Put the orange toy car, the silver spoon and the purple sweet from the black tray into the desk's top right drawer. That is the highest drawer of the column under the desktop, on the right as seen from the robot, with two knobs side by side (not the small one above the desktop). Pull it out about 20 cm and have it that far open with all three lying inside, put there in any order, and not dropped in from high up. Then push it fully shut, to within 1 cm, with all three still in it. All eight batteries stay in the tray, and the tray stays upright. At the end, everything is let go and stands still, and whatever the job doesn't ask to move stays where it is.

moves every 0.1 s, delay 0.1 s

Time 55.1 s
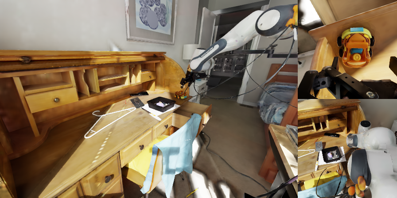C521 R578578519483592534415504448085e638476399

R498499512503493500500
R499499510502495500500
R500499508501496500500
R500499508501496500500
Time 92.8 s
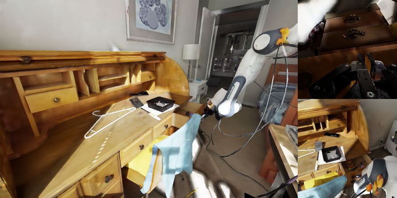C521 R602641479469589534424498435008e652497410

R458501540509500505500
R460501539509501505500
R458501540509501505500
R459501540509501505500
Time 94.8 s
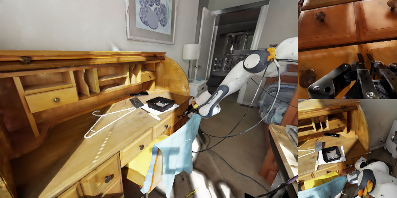C521 R574641503458577547424498435008e644520409

R493503506
R493502506
R493502506
R493502505
R493502505
R500500499
R508497493
R518490485
R528483477
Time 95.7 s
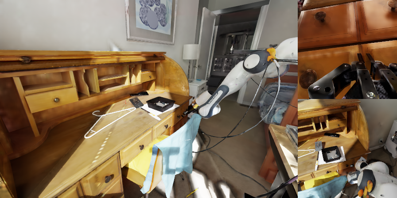C521 R574641503458577548424498435008e645519409

R537477470499499497500
R542461466498500496540
R544447464498500496540
R541442464497499495540
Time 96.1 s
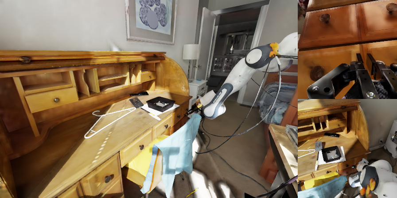C521 R580635499456575550424498435015e647511410

R539443463497499495540
R533454467497499495540
R528466469497499496540
R522480475497499496540
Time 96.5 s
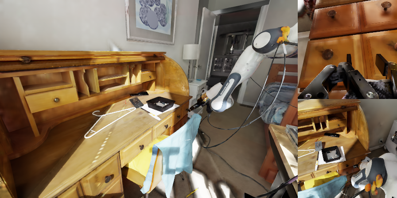C521 R587622494457575550424499435044e651495410

R517489480498500497532
R513494485498500497523
R510497488499500497515
R509497491499500497507
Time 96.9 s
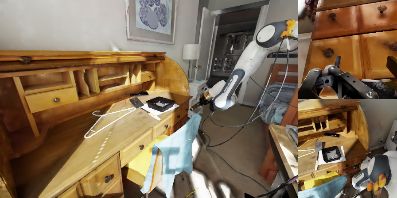C521 R590618490457576548424499435081e652489408

R509496492
R508496494
R505496496
R501497497
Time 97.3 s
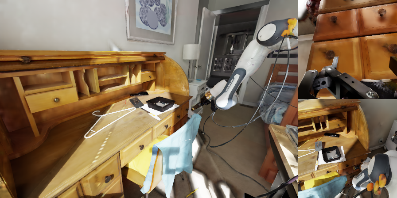C521 R592618489458577548424499435085e653487408

R499499498
R498501500
R499503501
R500503502
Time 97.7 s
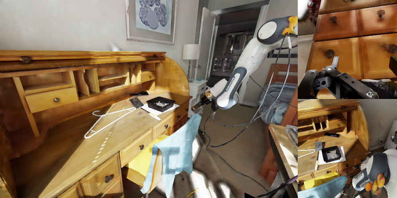C521 R592616487459578547424500434085e651485407

R501503502
R500503502
R500503502
R499502502
R499502501
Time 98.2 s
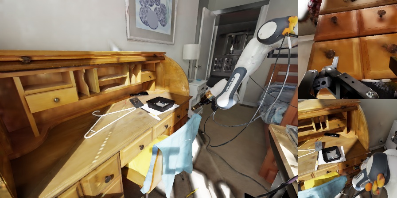C521 R593616488459578548424500435085e651485407

R499502501
R499502501
R499502501
R499502501
R499502502
R499501502
R498500502
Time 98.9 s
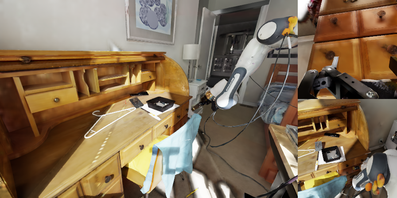C521 R593617487459578547424500435085e651485407

R499500502
hold
hold
hold
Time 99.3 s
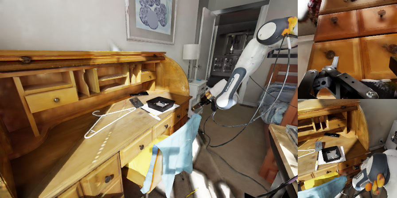C521 R592617488459578548424500435085e651486407

hold
hold
hold
hold
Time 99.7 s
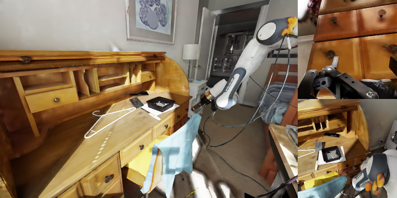C521 R592617488459578548424500435085e651486407

hold
hold
hold
hold
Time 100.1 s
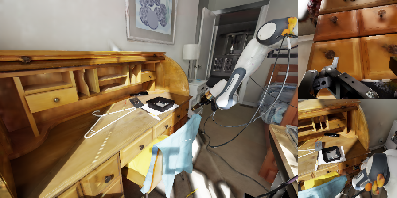C521 R592617488459578548424500435085e651486407

hold
hold
hold
hold
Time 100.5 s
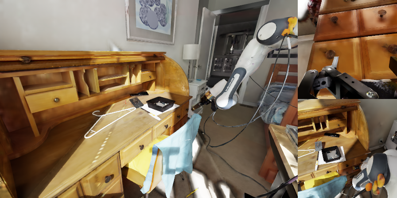C521 R592617488459578548424500435085e651486407

done
